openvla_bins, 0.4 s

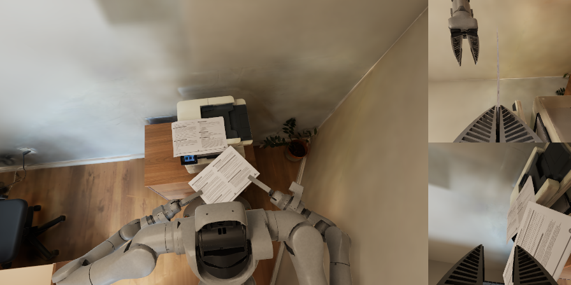R 172 165 1013, -76 -51 40, 30 28 91, 44. L -69 248 1096, 86 -48 17, 1 36 93, 1. Camera 1465, -2 -38 -93

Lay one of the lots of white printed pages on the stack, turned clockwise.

115 144 177 111 76 136 98 89 88 133 127 129 132 0
